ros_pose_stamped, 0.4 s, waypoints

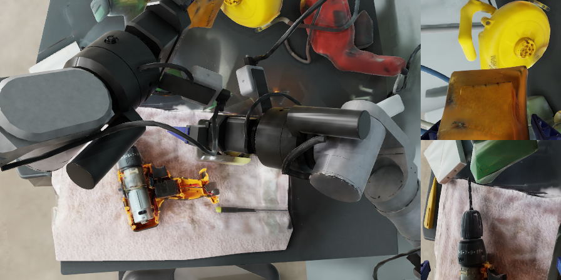R 295 88 134, 31 60 -74, 12 -80 -59, 103. L 438 111 277, 65 -59 -48, -40 26 -88, 72. Camera 146 203 874, 17 -19 -97, -4 -98 18
right_pose: {position: {x: 0.2948, y: 0.0875, z: 0.1340}, orientation: {x: -0.932, y: -0.007, z: -0.171, w: 0.319}}
right_gripper: {position: 0.1034}
left_pose: {position: {x: 0.4377, y: 0.1113, z: 0.2768}, orientation: {x: -0.377, y: 0.772, z: -0.476, w: 0.188}}
left_gripper: {position: 0.0716}

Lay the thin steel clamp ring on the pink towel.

right_pose: {position: {x: 0.2607, y: 0.0787, z: 0.0999}, orientation: {x: -0.977, y: 0.004, z: -0.085, w: 0.198}}
left_gripper: {position: 0.0310}
